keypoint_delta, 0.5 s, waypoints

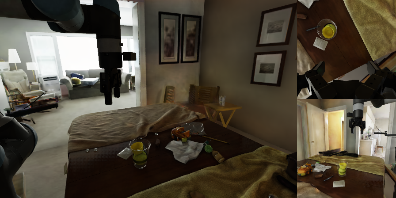R -124 133 488, -1 100 1, -9 1 -100, 85. Camera 478, 0 26 96, 100 1 0

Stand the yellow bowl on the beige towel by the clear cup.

R580629578561504464437496518
